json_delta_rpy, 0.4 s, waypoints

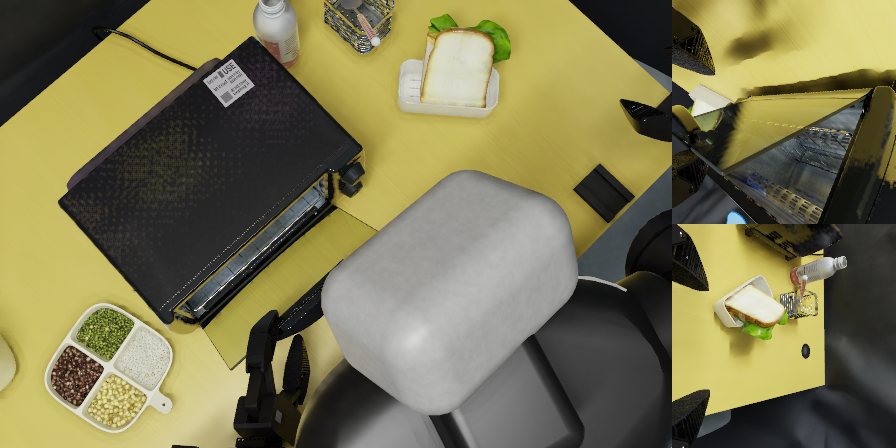R 261 -445 230, 74 32 -58, 37 -93 -4, 92. L 177 120 132, 76 -51 -40, 55 18 82, 69. Camera 92 85 1173, 17 -8 -98, -44 -90 0

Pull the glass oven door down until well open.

{"left": {"position": {"x": -18.0, "y": 8.8, "z": -15.0}, "rotation": {"roll": 0.4, "pitch": 0.7, "yaw": -0.2}, "grip": 0.73}}
